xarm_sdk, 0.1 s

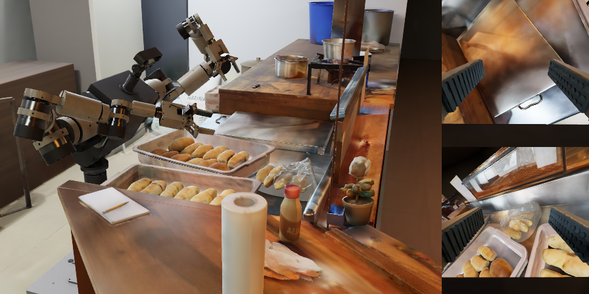R 529 -243 285, 79 54 -28, 40 -80 -44, 76. L 357 462 295, 54 3 -84, -50 -79 -35, 76. Camera 1081 -1675 763, -32 88 -34, 94 34 0
right.set_servo_cartesian([528.6, -243.1, 285.3, -121.8, -58.6, -27.6])
right.set_gripper_position(850)
left.set_servo_cartesian([356.5, 461.8, 295.2, -157.6, -24.4, -42.0])
left.set_gripper_position(850)

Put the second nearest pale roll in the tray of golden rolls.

right.set_servo_cartesian([545.0, -209.9, 240.7, -133.8, -63.2, -10.7])
